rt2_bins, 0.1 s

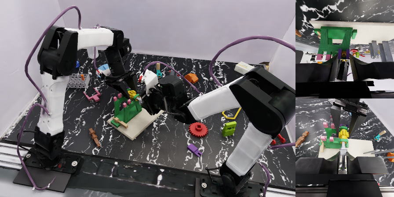R 255 24 107, 53 76 -37, 85 -50 19, 20. L 297 92 105, -25 -31 -92, 86 -51 -6, 39. Camera -351 -97 716, 71 13 -69, 18 -98 0

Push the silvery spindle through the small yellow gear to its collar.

0 130 131 129 128 128 128 255 128 128 128 128 127 128 255
